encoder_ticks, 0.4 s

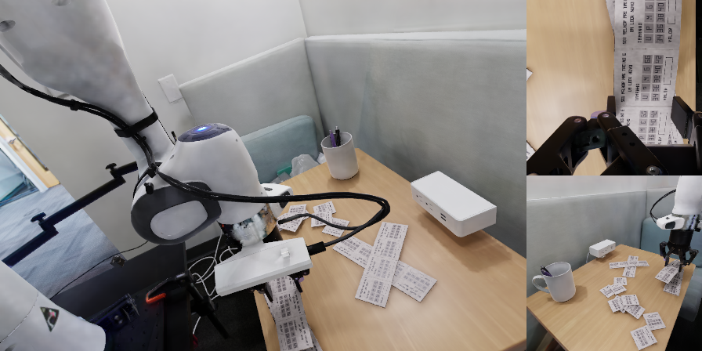R joints 2 26 -4 -155 -1 181 -78, 366 -19 62, -2 -2 -100, -97 26 2, 54. Camera 379 -370 503, 11 87 -49, 87 -32 -37
2066,2341,2004,289,2041,4111,1164,54

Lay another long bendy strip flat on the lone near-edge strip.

2084,2391,1975,266,1971,4202,1052,38
